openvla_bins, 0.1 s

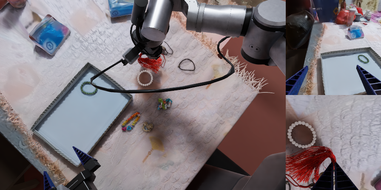R -1 -164 857, -19 23 96, -70 -72 3, 5. L -236 191 638, -62 -65 44, 75 -65 10, 103. Camera 861, 0 -22 -97

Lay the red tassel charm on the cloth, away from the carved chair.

127 127 127 128 128 128 0 128 128 128 128 128 128 255
